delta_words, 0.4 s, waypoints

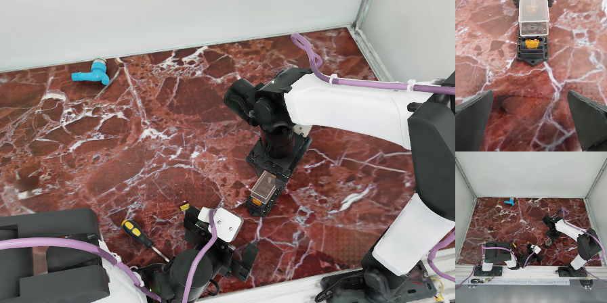R 86 647 381, 16 97 21, -83 2 55, 36. L 10 683 276, 54 23 81, 83 1 -56, 89. Camera 724, 0 83 56, 100 0 0

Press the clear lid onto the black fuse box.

R left 4 down 12 near 3 tipaway 0 close 36 L open 1
